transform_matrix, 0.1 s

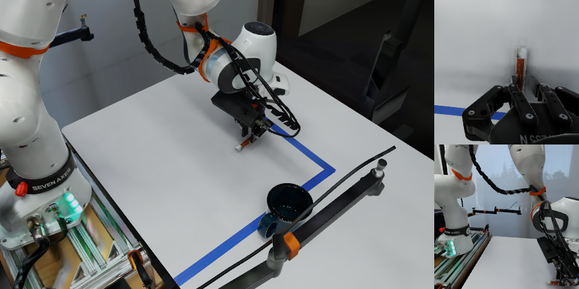R 514 -91 24, 0 0 -100, -13 99 0, 30. Camera -35 -633 804, 42 54 -73, 78 -62 0
matrix: -0.991 -0.132 -0.003 0.514 -0.132 0.991 0.002 -0.091 0.003 0.002 -1.000 0.024; gripper: 0.030

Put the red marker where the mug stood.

matrix: -0.991 -0.134 0.002 0.520 -0.134 0.991 0.003 -0.096 -0.003 0.003 -1.000 0.016
